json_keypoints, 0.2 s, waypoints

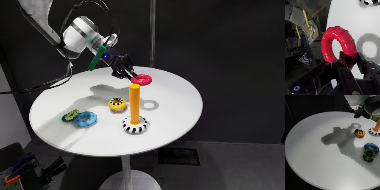R 674 91 159, 32 -72 -62, -24 57 -79, 27. Camera 186 -479 482, 61 63 -49, 72 -70 -1
{"arm": {"points": [635.6, 177.1, 233.4, 679.6, 77.5, 177.8, 668.5, 103.9, 141.1]}}

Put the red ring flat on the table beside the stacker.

{"arm": {"points": [672.0, 198.3, 152.0, 709.3, 102.8, 88.3, 703.3, 117.9, 67.5]}}
